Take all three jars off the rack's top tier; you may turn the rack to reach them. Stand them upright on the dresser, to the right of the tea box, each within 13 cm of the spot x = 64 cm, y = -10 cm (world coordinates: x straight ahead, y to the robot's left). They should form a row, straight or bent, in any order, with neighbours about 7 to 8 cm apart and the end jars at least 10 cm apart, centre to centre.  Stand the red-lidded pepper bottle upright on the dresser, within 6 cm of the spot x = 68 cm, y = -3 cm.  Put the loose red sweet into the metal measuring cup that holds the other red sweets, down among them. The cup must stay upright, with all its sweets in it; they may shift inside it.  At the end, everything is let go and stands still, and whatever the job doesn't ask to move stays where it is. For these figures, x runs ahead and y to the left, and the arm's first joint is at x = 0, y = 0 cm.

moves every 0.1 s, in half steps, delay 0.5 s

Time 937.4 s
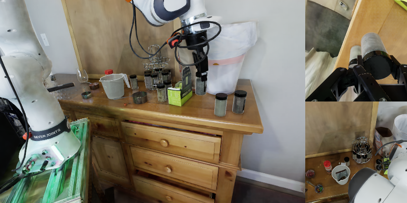C526 R540561403518598499503501600044e421449381

R514540505501492502490
R514534505501492502490
R514532505501492502490
R514530505500492500490
R514530505500492500490
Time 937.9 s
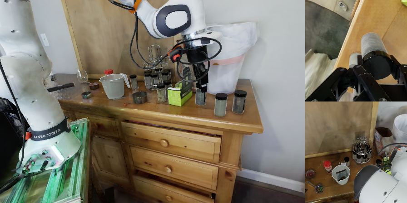C526 R540570403518598499502501600044e426451382

R514528505501492502490
R511522503501492502490
R513516503501492502490
R514512505501494502490
R512510505501494502490
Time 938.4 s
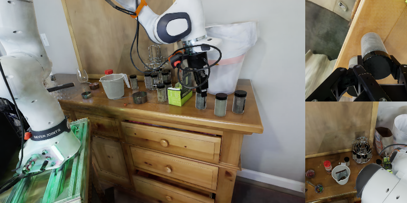C526 R540574403518598499501501600044e428452382

R512510507501494502490
R512510507501494502490
R512508507
R514506507
R512502505
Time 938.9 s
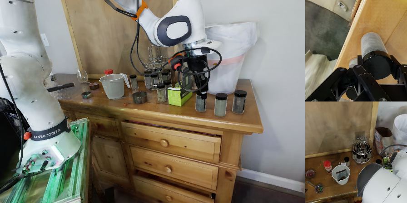C526 R540576402518598499501501600044e429453382

R509500504
R503500503
hold
R496498499
R496498499
